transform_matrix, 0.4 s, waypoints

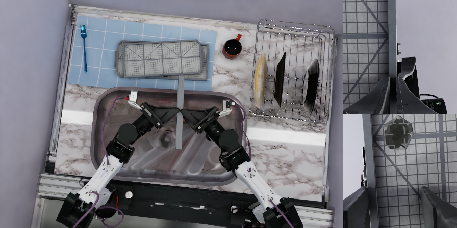R 332 32 264, 67 74 -7, -6 -4 -100, 45. L 334 72 282, 77 -64 0, 0 0 100, 7. Camera 148 55 1505, 14 2 -99, 13 -99 0
right matrix: 0.736 -0.060 0.674 0.332 -0.677 -0.036 0.735 0.032 -0.020 -0.998 -0.067 0.264; gripper: 0.045
left matrix: 0.639 0.000 0.770 0.334 0.770 -0.005 -0.638 0.072 0.003 1.000 -0.003 0.282; gripper: 0.007

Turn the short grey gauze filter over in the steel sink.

right matrix: 0.746 -0.031 0.666 0.330 -0.666 -0.018 0.745 0.034 -0.011 -0.999 -0.034 0.276
left matrix: 0.656 0.017 0.755 0.330 0.755 -0.008 -0.656 0.068 -0.005 1.000 -0.018 0.278; gripper: 0.000
